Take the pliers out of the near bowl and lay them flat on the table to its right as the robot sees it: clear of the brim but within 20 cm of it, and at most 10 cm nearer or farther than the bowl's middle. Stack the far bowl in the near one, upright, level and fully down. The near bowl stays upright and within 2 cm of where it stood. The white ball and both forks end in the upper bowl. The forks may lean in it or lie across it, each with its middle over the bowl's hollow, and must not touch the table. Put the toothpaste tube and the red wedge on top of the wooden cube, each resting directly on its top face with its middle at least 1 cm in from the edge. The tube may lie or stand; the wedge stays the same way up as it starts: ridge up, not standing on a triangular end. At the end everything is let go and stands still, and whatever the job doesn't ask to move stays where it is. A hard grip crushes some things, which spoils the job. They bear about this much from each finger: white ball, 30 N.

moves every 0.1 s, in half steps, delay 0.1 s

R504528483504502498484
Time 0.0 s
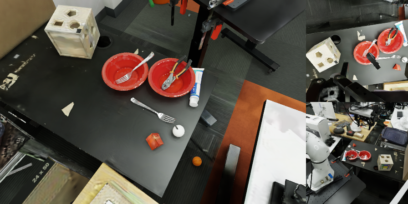C562 R490527419500600492580495440087e595450481

R510554469507502495484
R515596442513504492486
R521626423517506490500
R521646411520506485500
R523652409520508485500
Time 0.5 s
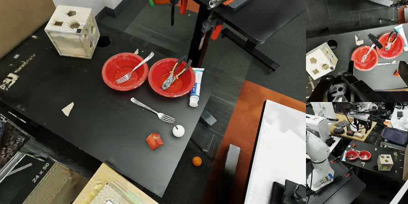C562 R493540412504600499579496439071e589448476

R519652409520508483500
R517652409520508483500
R517650407520508483500
R513648406522508485500
R510646402522510485500
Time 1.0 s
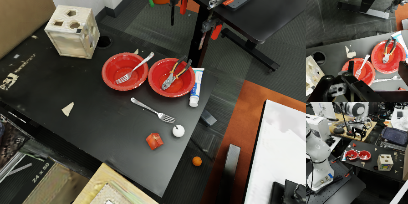C562 R499569397513598512577497436071e570445457

R510648398520510483500
R510650396520510483500
R508654396520508483500
R508656396520508483500
R509656394520508483500
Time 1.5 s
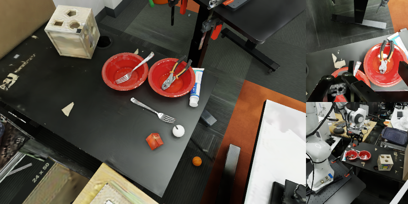C562 R504596381523594524574499433071e549453431

R510654396520510483500
R510650398520510483500
R511634408518508484500
R510620414518508484500
R507600425516506486500
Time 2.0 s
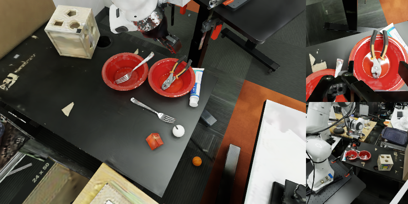C562 R508623366532589533572500430071e535474408

R506586433514506486500
R500556450509506491500
R498528466505506493500
R495506478503504496500
R498492486504504498500
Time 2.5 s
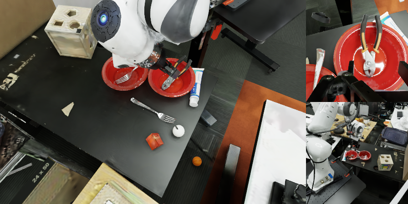C562 R510637358538585537571500429071e530491399

R499488488
R501490492
R501494494
R503498496
hold
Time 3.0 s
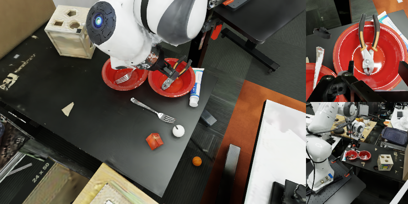C562 R509636356539584538570500428071e530492398

R502504500
hold
hold
hold
hold
